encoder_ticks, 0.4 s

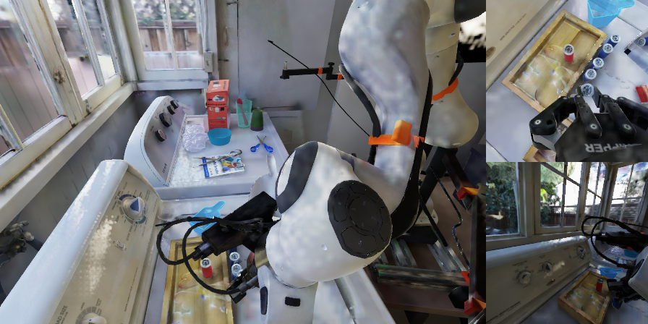R joints 27 21 28 -117 -49 124 -56, 423 398 95, 36 -31 -88, -62 -78 2, 24. Camera 385 679 558, 12 -83 -54, -99 -15 0
2352,2288,2362,712,1493,3456,1407,24

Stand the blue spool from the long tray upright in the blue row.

2341,2287,2354,664,1447,3526,1412,0
